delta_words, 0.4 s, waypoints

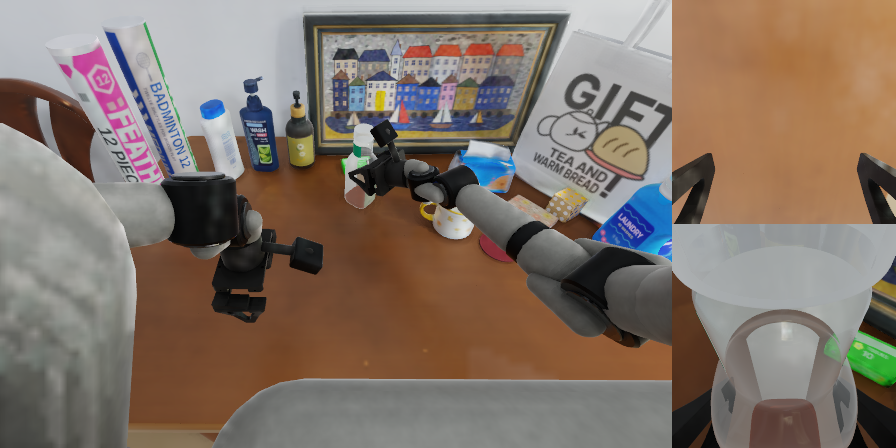R 60 468 626, -68 38 63, 68 -1 73, 62. L -128 451 286, -1 100 -1, 0 -1 -100, 89. Base. Camera 566, 0 72 69, 100 0 0

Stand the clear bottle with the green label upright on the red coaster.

R right 1 up 4 away 2 tipaway 0 close 41 L right 0 tipaway 0 B500500500
